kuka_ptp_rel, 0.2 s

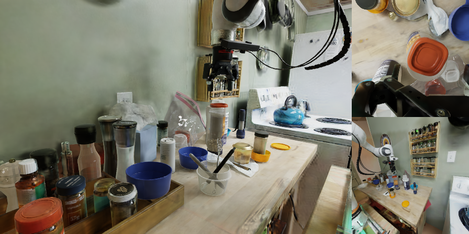R joints 2 -8 5 -128 1 121 27, 494 61 262, -1 0 -100, 37 93 0, 87. Camera 89 734 308, 68 -71 -19, -72 -69 2

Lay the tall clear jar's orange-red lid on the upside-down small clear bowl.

PTP_REL {A1 -0.38, A2 1.66, A3 0.58, A4 -0.84, A5 -0.02, A6 2.46, A7 10.52}
